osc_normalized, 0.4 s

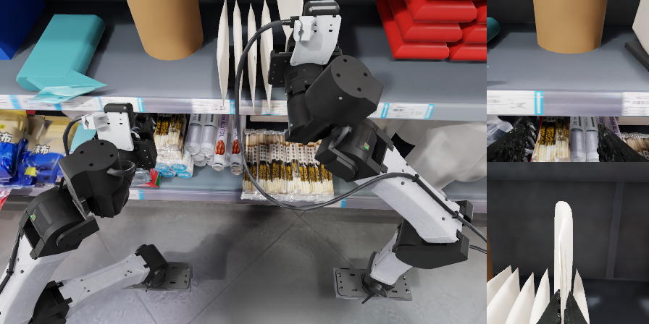R 288 -28 614, 98 6 16, 6 -100 -1, 2. L 209 269 452, 98 0 -18, 0 -100 0, 50. Camera -148 39 915, 51 3 -86, 4 -100 -1

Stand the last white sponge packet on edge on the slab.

[-0.002, 0.000, 0.002, 0.003, -0.004, 0.002, 1.00, 0.000, 0.000, 0.000, 0.000, 0.000, 0.000, -0.06]
